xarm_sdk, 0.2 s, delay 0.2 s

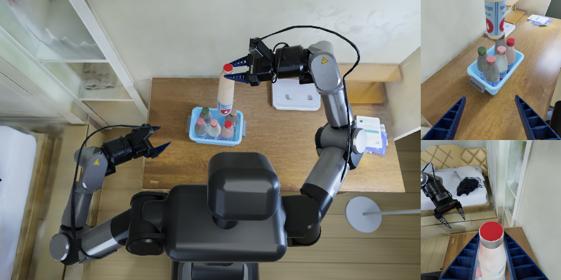R 454 -16 533, 10 91 -39, 99 -11 -1, 32. L 306 226 311, 50 -71 -50, -82 -58 -1, 71. Camera -12 35 1261, 30 1 -95, 1 -100 0
right.set_servo_cartesian([453.8, -15.6, 532.6, -178.3, -66.9, 82.2])
right.set_gripper_position(273)
left.set_servo_cartesian([305.6, 226.4, 311.0, -178.8, -60.1, -55.9])
left.set_gripper_position(595)

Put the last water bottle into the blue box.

right.set_servo_cartesian([452.1, 2.2, 540.6, -179.9, -67.8, 85.0])
right.set_gripper_position(0)
left.set_servo_cartesian([303.6, 226.4, 309.1, -179.5, -59.9, -55.3])
left.set_gripper_position(605)
